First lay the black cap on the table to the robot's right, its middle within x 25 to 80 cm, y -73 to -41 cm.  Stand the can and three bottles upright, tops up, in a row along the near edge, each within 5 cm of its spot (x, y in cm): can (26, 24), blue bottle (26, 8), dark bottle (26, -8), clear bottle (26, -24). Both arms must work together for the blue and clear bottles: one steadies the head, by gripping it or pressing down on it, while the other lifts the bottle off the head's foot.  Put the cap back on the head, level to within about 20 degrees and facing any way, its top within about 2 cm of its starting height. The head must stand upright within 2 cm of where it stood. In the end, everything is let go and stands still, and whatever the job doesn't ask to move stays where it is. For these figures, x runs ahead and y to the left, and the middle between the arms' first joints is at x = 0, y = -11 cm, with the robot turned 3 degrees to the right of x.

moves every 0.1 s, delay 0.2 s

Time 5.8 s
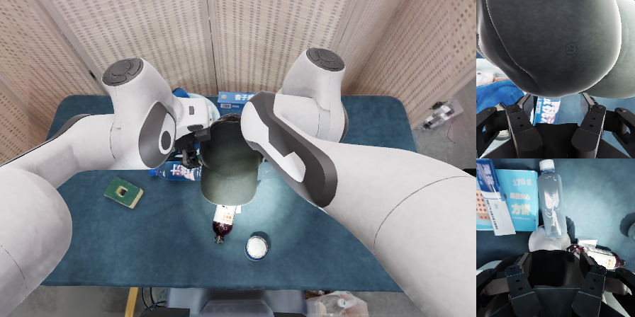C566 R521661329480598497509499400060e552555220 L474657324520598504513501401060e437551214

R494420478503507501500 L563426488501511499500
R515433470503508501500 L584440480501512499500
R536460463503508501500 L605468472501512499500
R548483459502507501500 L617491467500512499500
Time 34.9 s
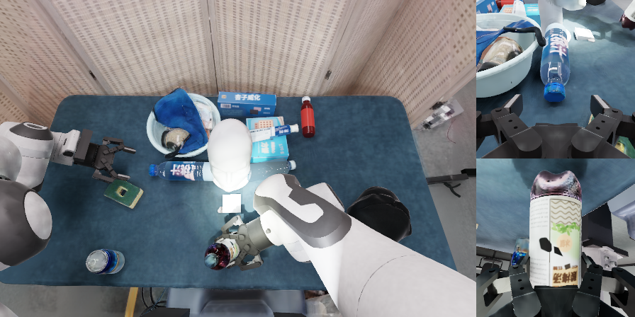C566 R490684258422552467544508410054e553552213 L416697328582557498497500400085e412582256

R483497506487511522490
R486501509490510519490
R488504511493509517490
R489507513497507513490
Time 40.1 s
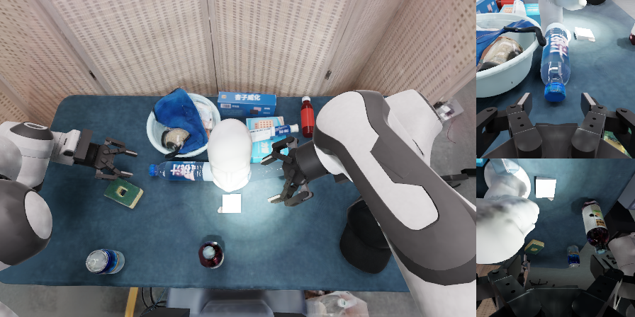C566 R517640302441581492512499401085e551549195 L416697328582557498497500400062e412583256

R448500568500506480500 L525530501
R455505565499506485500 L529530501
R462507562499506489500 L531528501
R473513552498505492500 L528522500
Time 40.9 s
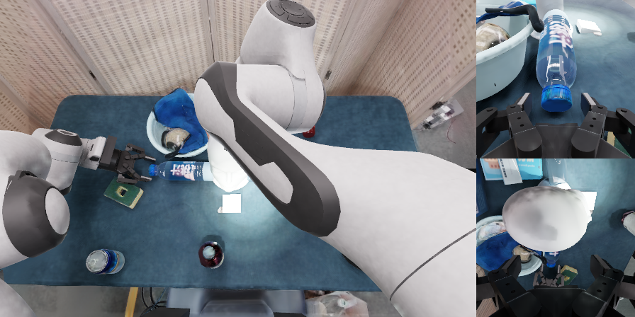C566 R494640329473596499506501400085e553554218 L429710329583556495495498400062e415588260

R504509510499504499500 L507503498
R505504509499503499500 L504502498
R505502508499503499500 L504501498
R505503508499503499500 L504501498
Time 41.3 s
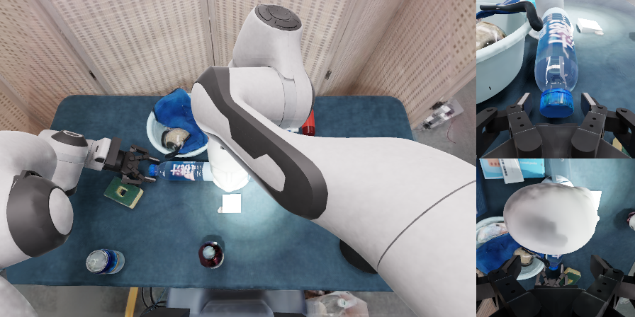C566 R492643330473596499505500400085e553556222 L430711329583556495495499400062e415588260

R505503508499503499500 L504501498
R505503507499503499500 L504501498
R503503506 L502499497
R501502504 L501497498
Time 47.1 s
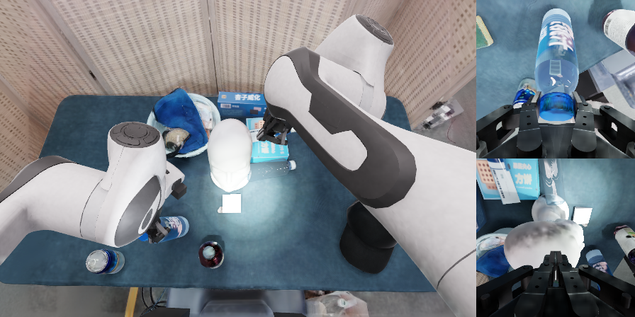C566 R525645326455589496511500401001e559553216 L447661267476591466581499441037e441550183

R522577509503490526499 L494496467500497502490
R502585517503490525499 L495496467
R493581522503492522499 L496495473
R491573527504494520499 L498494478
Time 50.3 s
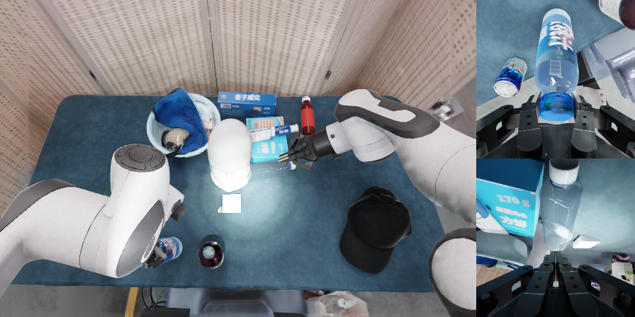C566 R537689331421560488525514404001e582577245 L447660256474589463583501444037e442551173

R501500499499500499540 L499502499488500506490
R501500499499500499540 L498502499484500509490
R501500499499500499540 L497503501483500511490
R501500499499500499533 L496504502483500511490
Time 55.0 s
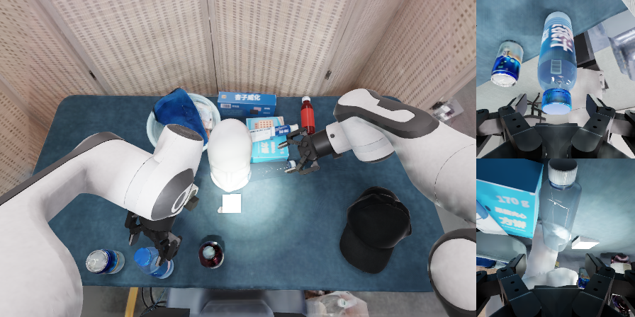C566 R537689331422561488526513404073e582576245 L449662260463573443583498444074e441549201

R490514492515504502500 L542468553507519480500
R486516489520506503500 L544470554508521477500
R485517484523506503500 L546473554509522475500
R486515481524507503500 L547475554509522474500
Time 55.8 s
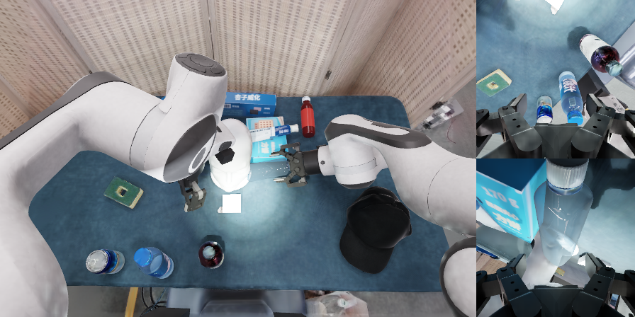C566 R530700327418556512518546413073e583575243 L472642293478595477551491415074e441549201

R489513505504503500500 L546494561508522474500
R488514510503503500500 L544500562508522474500
R489516511502503501500 L542505560506520477500
R489516513502503501500 L540508558505518479500
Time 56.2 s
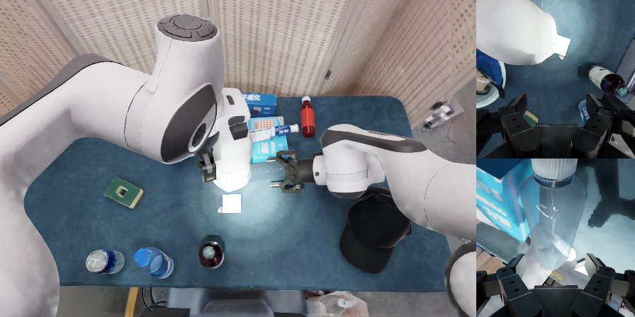C566 R527703325419556515519550415073e584576243 L485636310498600493528494404074e441550206

R491514514502503501500 L535510551504516481500
R492512514502504501500 L532512545504515482500
R494509513502504501500 L524515533503512486500
R495508512502503500500 L517518523502509489500
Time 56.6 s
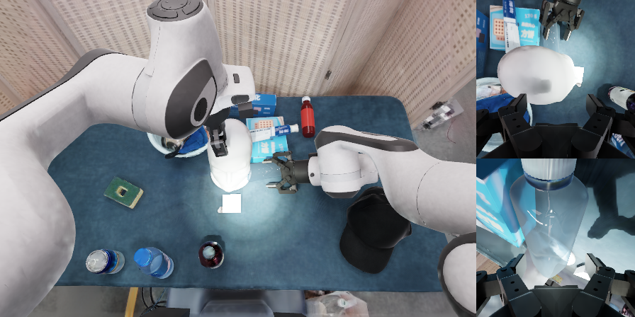C566 R525706326418556515519550415073e584578245 L494638325515599500510499401074e440552215

R495507511502503500500 L510519513500506492500
R495507511502503500500 L507518507499504494500
R496506510502503500500 L505514504499502495500
R497506510502503500500 L504510503499501496500
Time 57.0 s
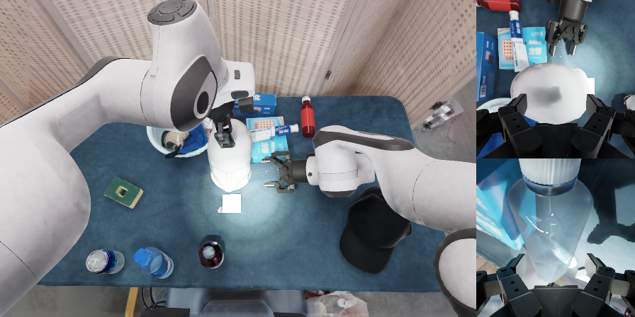C566 R524707326418556515518550415073e584579246 L498642330521598502504501400074e439554221

R498505509502503501500 L503507502499501496500
R498505509502503501500 L502506501499501496500
R498505509502503501500 L502506500499501496500
R498505508502503501500 L501507500499501497500
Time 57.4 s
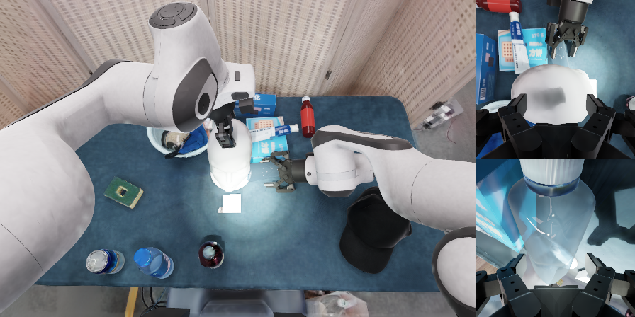C566 R524707327418556515519550415073e584580247 L498643330522598502504501400074e439554222

R498504507502503500500 L500507500
R498503505 L500506501
R499501503 L501503500
L501501500
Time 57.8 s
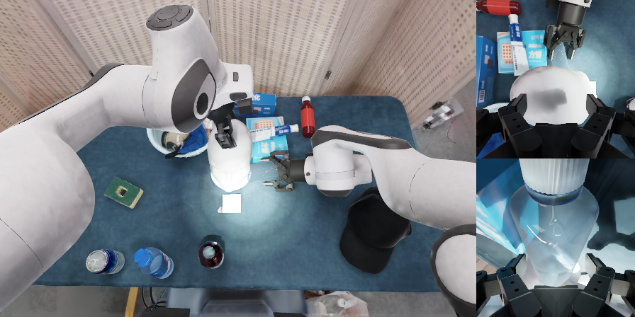C566 R523709328419556518516551416073e585581247 L498644330524597501503501400074e439554222

R501498500
R502498500
R501498499
R501498499
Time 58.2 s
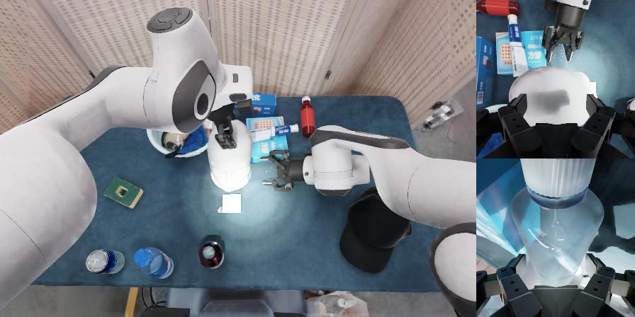C566 R523709329419555519516552416073e585581248 L499645330524597501503500400074e439555223

R501498499
R501498499
R501499498
R501499498
R500499498
R500499498
R500499498
R500499498
R500499498
R500499498
R500499498
R500499498
R500499498
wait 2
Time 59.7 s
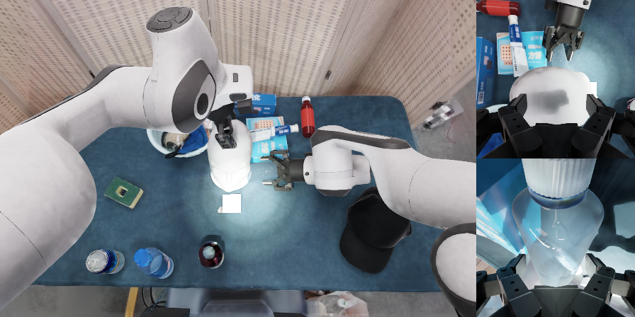C566 R523709329419555519516552416073e585581247 L499644330524597501503501400074e439554223

hold
hold
hold
hold
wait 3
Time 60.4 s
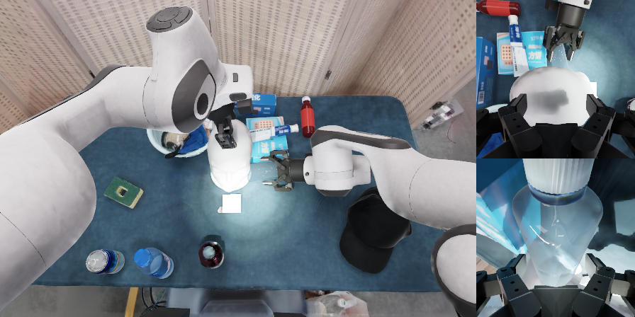C566 R523708329419556519516552416073e585581247 L499644330524597501503501400074e439554222

R500500500500500501460 L499503500499500500460
R500500501500500501460 L499505500499500500460
R500500501500500501460 L499508500499500500460
R500501500500500501460 L500511500499500499460
R500500501500500501460 L500514499499500499460
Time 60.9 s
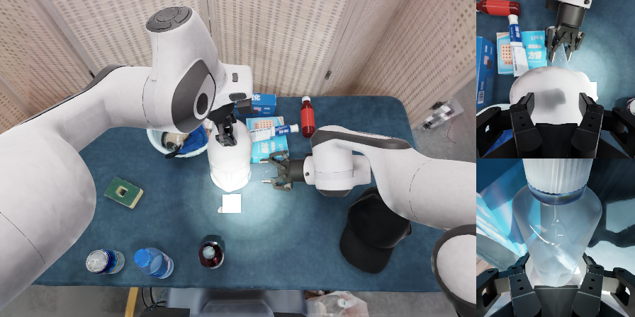C566 R523709328419556519516552416053e585581247 L498644330524597501503501400041e439554222

R500500501500500501460 L500516500500501499469
R500500501500500501460 L501518500500501499484
L502518500
L503519499
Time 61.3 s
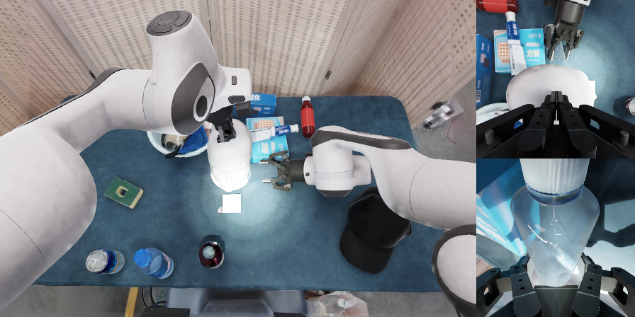C566 R523709328419556519516552416053e585581247 L498647329524597500503500400001e439555223

L503519498
L504518497
L504520495
R500493500 L503520495
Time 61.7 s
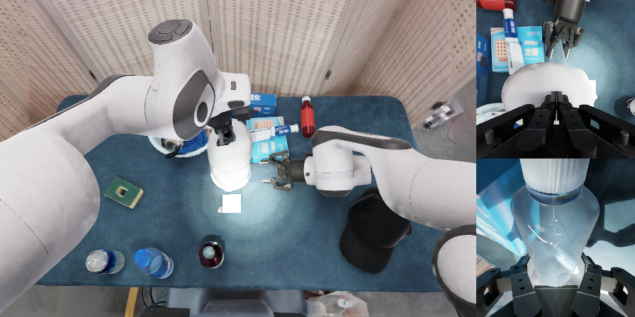C566 R523708328419555519516552416053e585581247 L497649329524597500503500400001e439555223

R502486498 L503520495
R508477493 L503520495
R514468489 L503520495
R522460480 L503520495
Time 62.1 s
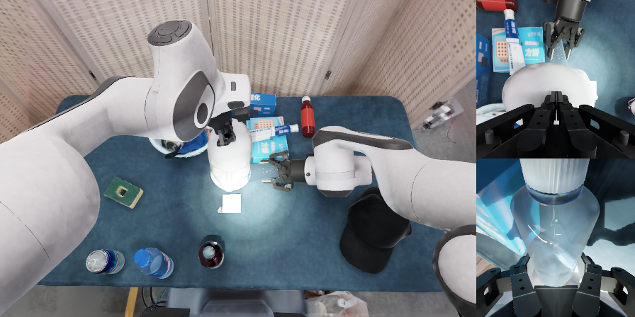C566 R524708328418554519515552416053e586579246 L497649329524597501503500400001e439554222

R528454472 L503520495
R527458462495505488490 L503520495
R524463454490511479490 L503520495
R517469448484516472490 L503520495
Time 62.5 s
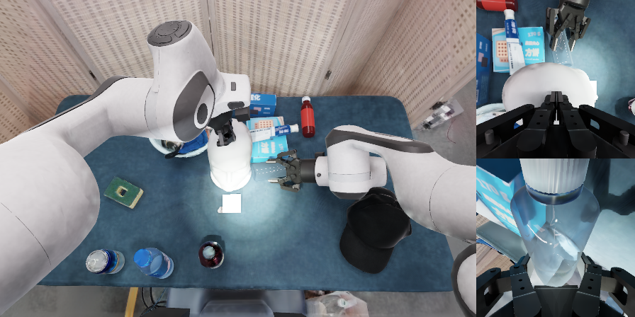C566 R531699324418553520514553416053e583572238 L497649329524597501503500400001e439554222

R512472445482520466490 L503520495
R511474445482521464490 L503520495
R513474446483522462490 L503520495
R516474448484522462490 L503520495
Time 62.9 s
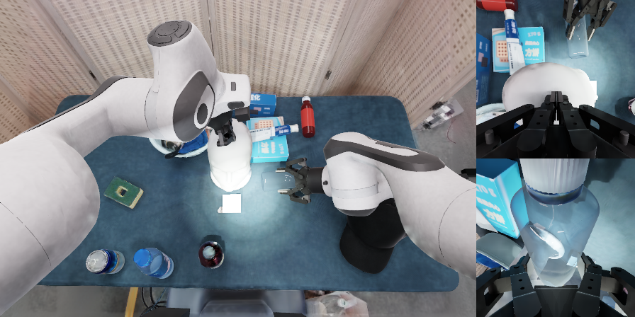C566 R535693311437575521510535407053e570559224 L497649329524597501503500400001e439554222

R519474451485522462490 L503520495
R521474454487523463490 L503520495
R522474456488523462490 L503520495
R520476457488524462490e437503430 L503513495
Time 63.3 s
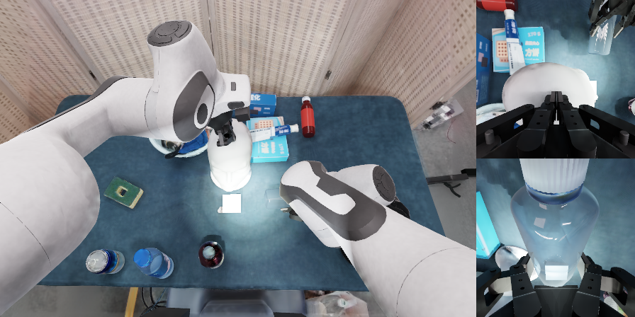C566 R538689295469594511501512401053e552551206 L497649329524597501503500400001e439554222

R518479456488524461490e436509437 L503506495
R512486458488524460490 L504494500
R506493462489523460490 L505483504
R500498467490521461490 L507476516
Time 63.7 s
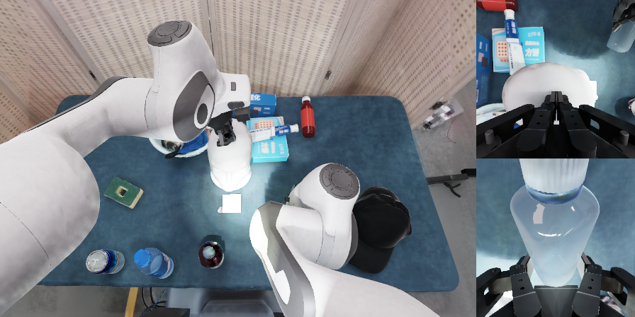C566 R539686280502600495481496402053e539551193 L497649329524597501503500400001e439554222

R494501472490520463490 L509472528
R491501478491519465490 L510475535
R489502482491519467490 L509483540
R487502486492517471490 L509492539
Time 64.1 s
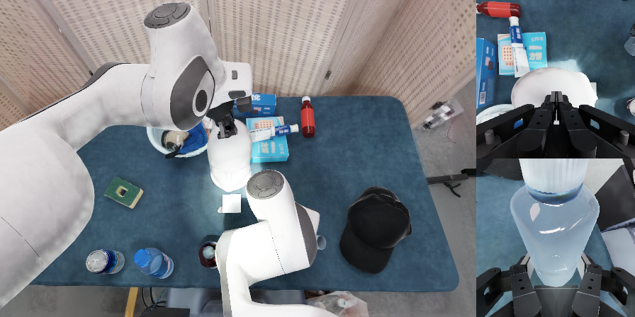C566 R537689265536590474458491410053e527555192 L499640333525597502502501400001e439555224

R487503488493515473490 L509498536
R492505493494513474490 L508501530
R494511496495511475490 L507501525
R498519503499506480490 L505502518
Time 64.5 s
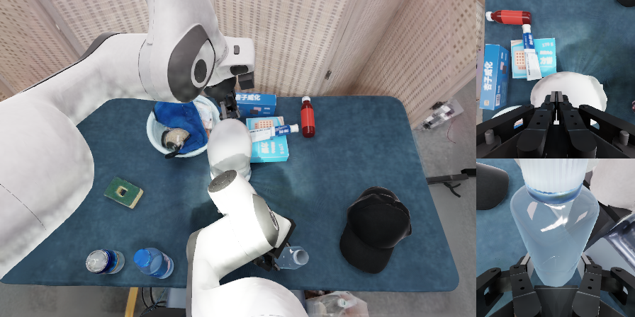C566 R532691255548575455441490420053e517560199 L500636341526596501501501400001e439558230

R500526508502502485490 L504502513
R502525512504500489490 L502503509
R501521513504499492490 L502504507
R500516515504499495490 L501504506
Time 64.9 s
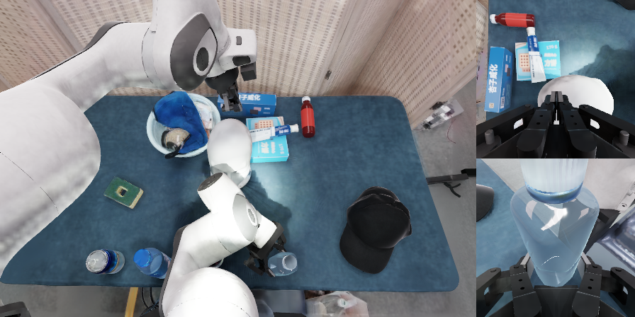C566 R532698252555566448435494424053e505569202 L501635344527596501501500400001e439560234

R499513516504499497490 L501505506
R498511516504498498490 L502504506
R498511516504498498490 L502503505
R498509515504497498490 L501502503
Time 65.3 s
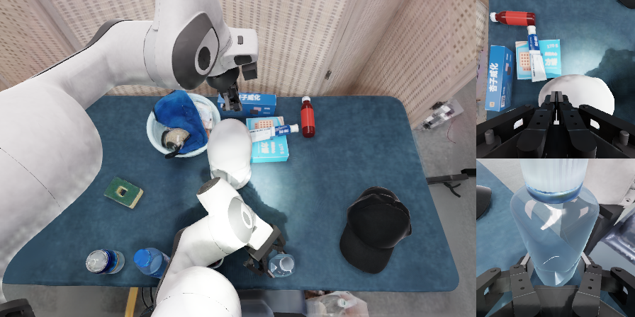C566 R532702252556564448434496425053e500573203 L501636345525597501502500400001e439561235

R499507515504497498490
R500505515504497498490
R500505515504497498490 L499498499
R500505514504497498490 L499498499
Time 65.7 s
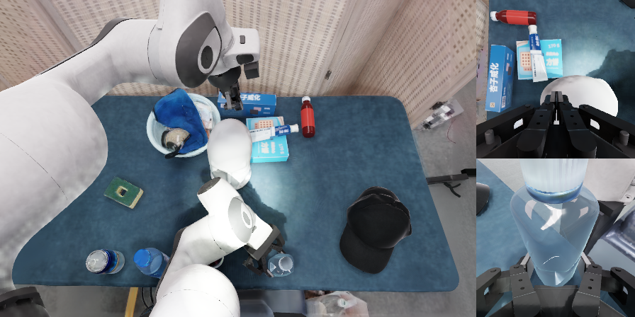C566 R532703252556565448434496425053e500574203 L502637346525597500502500400001e440562236

R500505514504497498490 L499499498
R500504512503497498490 L499499498
R501502509502498497490 L499500498
R502502506501498497490 L499500498
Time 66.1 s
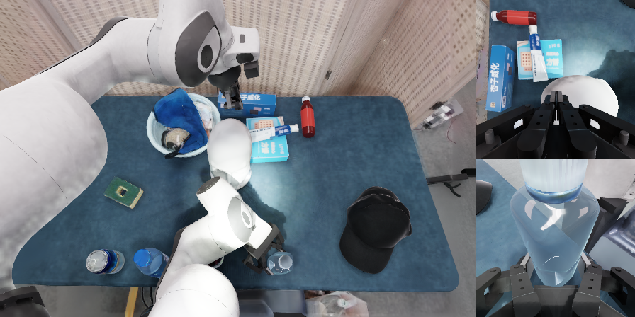C566 R531703254556566450435497424053e499574203 L502637346525597500502500400001e440562236

R504502503 L499500498
R505502500 L499500498
R506502498 L499500498
R507502497 L499500498
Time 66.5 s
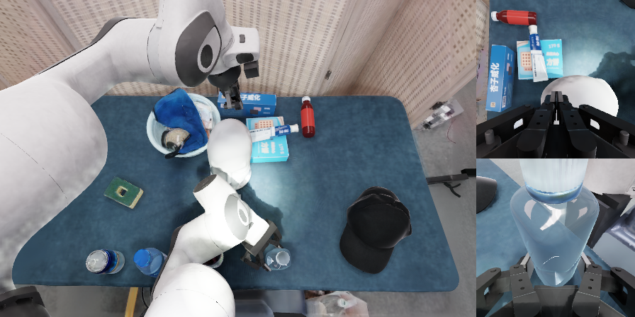C566 R530703256557566451436499423053e499575203 L502637346525597500502500400001e440562236

R507502497 L499500498
R507502497 L499500498
R506502497 L499500498
R506502497 L499500498
R506502498 L499500498
R506502499
R506502499
R506503499
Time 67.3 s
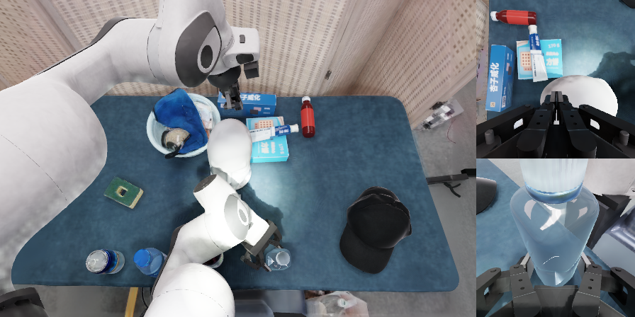C566 R530703256557566451435499424053e499575203 L502637345525597500502500400001e440561236

R505503499
R505503499
R505503499
R505503499500500498522 L500500501500499500540
R505503499500500498522 L500500501500500500540
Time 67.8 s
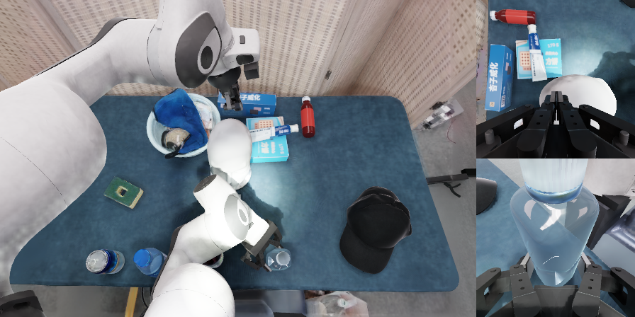C566 R530703256557566451436499424053e499575203 L502637345525597500502500400001e440561236

R505503499500499498522 L500500501500500500540
R505503500501499498516 L501500501500500500540
R504504501 L501500501500500500530
R503505501 L501500501500500500517
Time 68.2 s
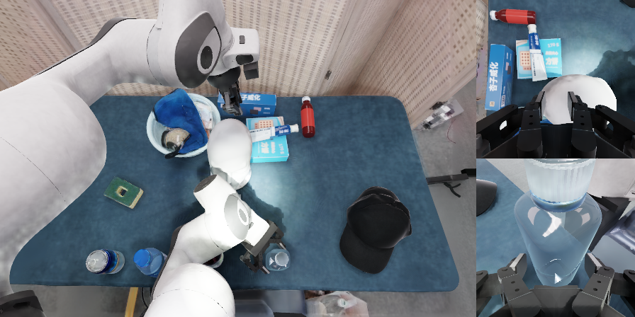C566 R531702256557565450436498424075e499575203 L502637345525597500502500400042e440561236

R503505500
R503505500
R503505500
R502505500
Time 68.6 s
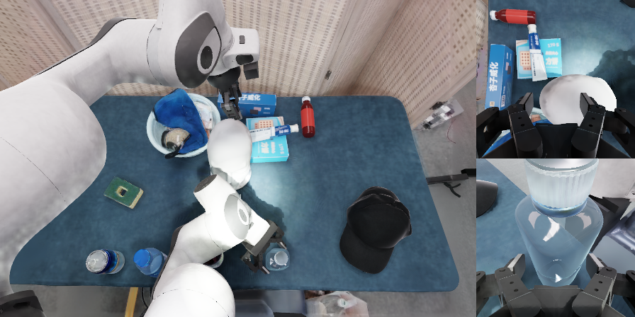C566 R531702256558565450436499423075e498576203 L501637345524597500502500400059e440561236

R502505500
R502505500
R502505500
R502505500
R496498506
R489490511
R479474519
R470460525
R466437525
R464416523503502505500
R476402525504503510500
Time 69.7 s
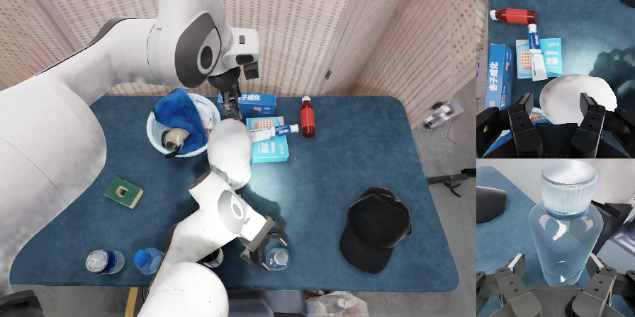C566 R530697260564560451438502421075e497576201 L501637345524597500502500400059e440561236

R491398525505503515500e568438487
R517415530506502522500e584432496
R539436533505500528500
R558460531503499532500 L511504498
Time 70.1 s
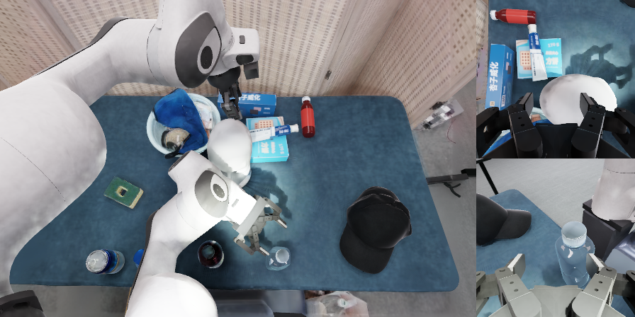C566 R530671271569560460442512419075e501572196 L502636345524597500502500400059e440561236

R569481528503498534500 L522507495501501500500
R577502512502497535500 L540513491501503500500
R580517499502495534500 L554517488502505499500
R582530486501494532500 L568523484502506499500
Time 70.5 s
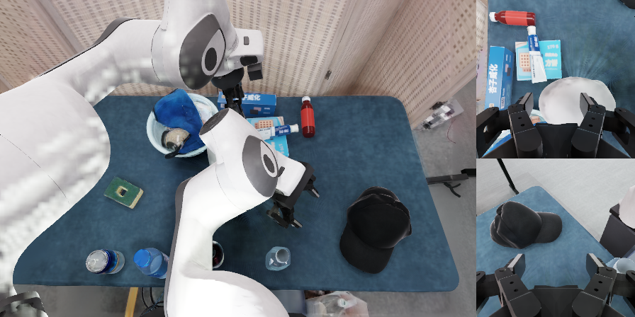C566 R551653285560575471446511417075e514561191 L506637344524597501501500400059e441562236

R583538479501494529500 L577527481502506499500
R584542476502495527500 L582531479501507500500
R585543474503496526500 L584533478501507500500
R585544473503496527500 L581537475502507499500
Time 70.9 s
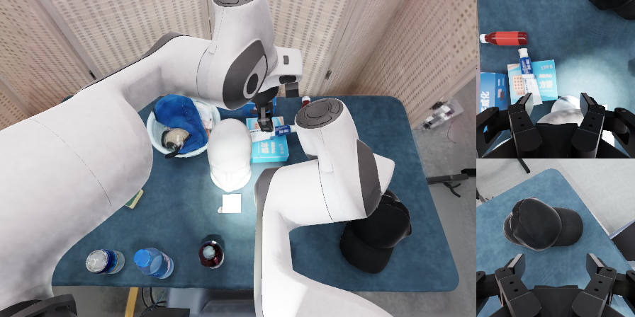C566 R579651286545587483453507412075e524556187 L528644337524597501495502400059e447565239

R584545473503496527500 L578540473502507499500
R584548474503497528500 L570546467502508499500
R584553477503497529500e587480535 L564550462502508499500
R581566480503497532500e604481541 L556555457502507499500
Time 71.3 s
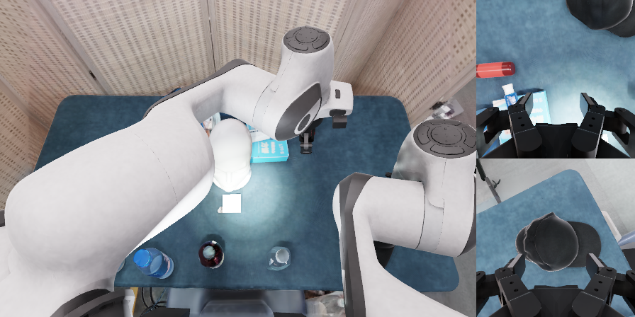C566 R608650281535593495461509408075e530553187 L554655327524597501486504401059e457570242

R580578484504497534500 L549558453502507499500
R567604490504497535500 L541562449501506499500
R555624493503496535500 L535564447501506500500
R537639495502497533500 L528562452502505500500
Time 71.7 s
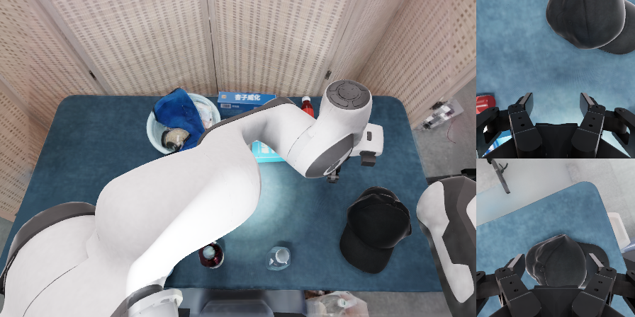C566 R633651277521598506469513406075e545550191 L572672312525597500479506403059e465576244

R523644495501498531500 L524560457502505500500
R510639494500500527500 L518556469502504500500
R501631491499501525500 L513554478502504501500
R491619488497503521500 L507548490
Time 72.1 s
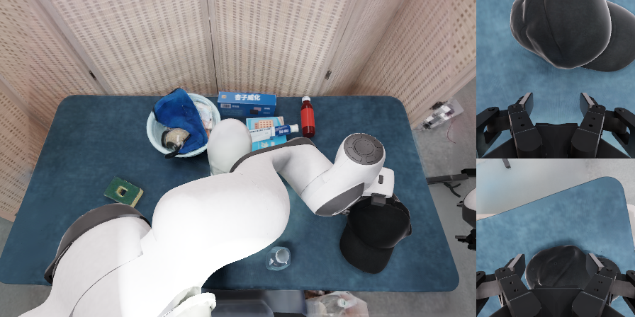C566 R647672279504599514475514404075e568551201 L583690296525597499472507404059e473582245

R484610486496504519500 L503543498
R479599483495504517500 L501533504
R477592481495504516500 L501525507
R477582479495505515500 L501515508
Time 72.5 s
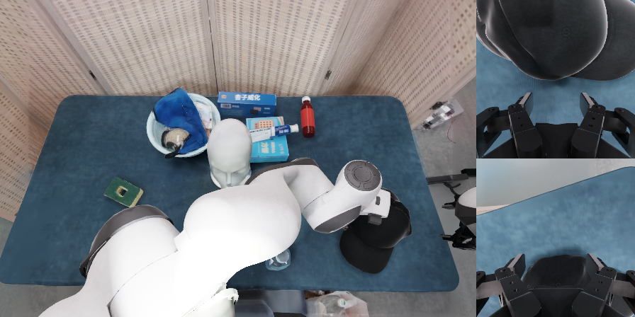C566 R649686282499599516476515404075e582555207 L585704291524597499470507405059e478588246

R477576479495505515500 L501507508
R476572478494505515500 L500502507
R476570478494505515500 L499500506
R476570477494505515500 L499501506
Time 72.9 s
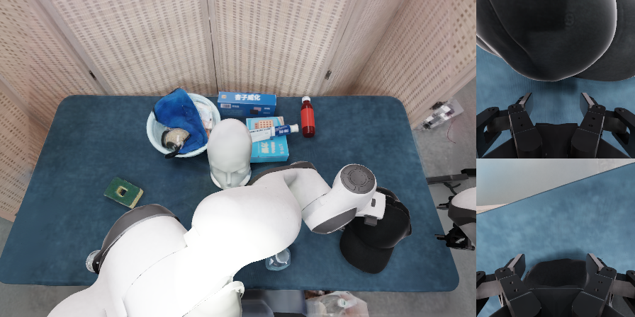C566 R650690282498599517476516404075e585556209 L586708292525597499470507405059e479591247

R475570477494505515500 L498502505
R476569478494504514500 L498502504
R477564480494503513500 L499501503
R477556484495502512500
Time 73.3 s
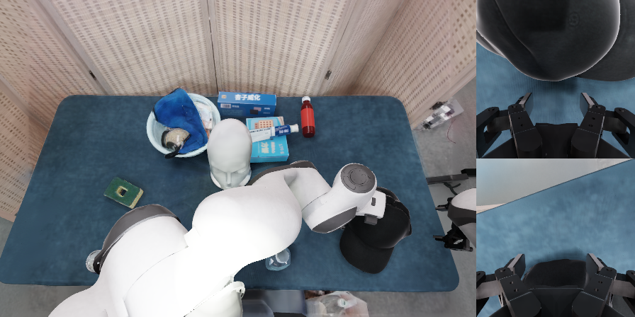C566 R649693281496599516473514405075e588557210 L586708293525597500470508405059e479591247

R478546489496501510500
R480535493497500508500
R485525495497499506500
R489516497498499504500
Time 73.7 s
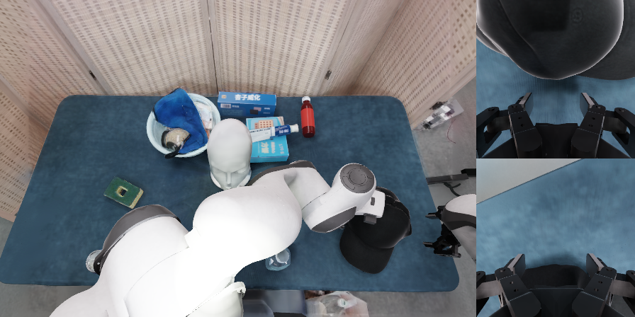C566 R646703277490599513470510405075e593560212 L585708293525597501470508405059e479591247

R494508499
R497501500
R498498500
R499497499
